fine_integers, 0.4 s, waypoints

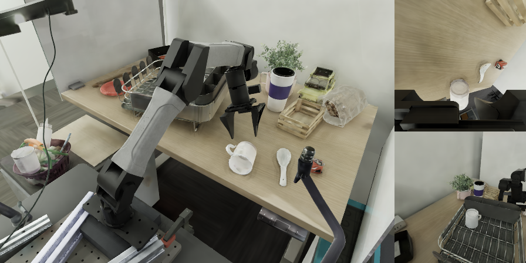R 400 -130 290, -15 -43 -89, 22 -89 40, 73. Camera -204 -362 784, 66 44 -61, 56 -83 1
40018,-13024,29010,26873,2508,-2661,7288

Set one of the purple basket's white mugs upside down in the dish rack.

38313,-15097,24187,26537,1585,-4776,7354
